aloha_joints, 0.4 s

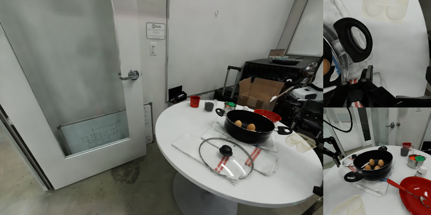R joints -46 11 26 -160 -36 165 -69, 337 -83 154, -6 -7 -100, -99 13 5, 76. Camera 338 711 516, 72 -52 -46, -58 -81 1
[-0.799, 0.193, 0.457, -2.790, -0.625, 2.880, -1.197, 0.90]

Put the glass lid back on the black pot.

[-0.671, 0.259, 0.521, -2.680, -0.598, 2.828, -1.055, 0.90]
